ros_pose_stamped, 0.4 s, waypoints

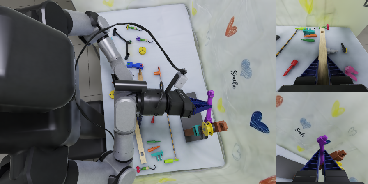R 502 -79 393, 99 -6 -11, 4 -70 71, 14. L 253 -96 12, 8 -89 -45, -100 -9 0, 26. Camera 254 -169 970, 3 27 -96, 99 -12 0
right_pose: {position: {x: 0.5018, y: -0.0787, z: 0.3926}, orientation: {x: 0.697, y: 0.267, z: 0.605, w: 0.278}}
right_gripper: {position: 0.0136}
left_pose: {position: {x: 0.2525, y: -0.0958, z: 0.0124}, orientation: {x: 0.629, y: -0.575, z: 0.386, w: 0.352}}
left_gripper: {position: 0.0260}

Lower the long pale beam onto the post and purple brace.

right_pose: {position: {x: 0.5017, y: -0.0787, z: 0.3925}, orientation: {x: 0.697, y: 0.267, z: 0.605, w: 0.278}}
right_gripper: {position: 0.0000}
left_pose: {position: {x: 0.2514, y: -0.0920, z: 0.0377}, orientation: {x: 0.629, y: -0.575, z: 0.386, w: 0.352}}
left_gripper: {position: 0.0120}
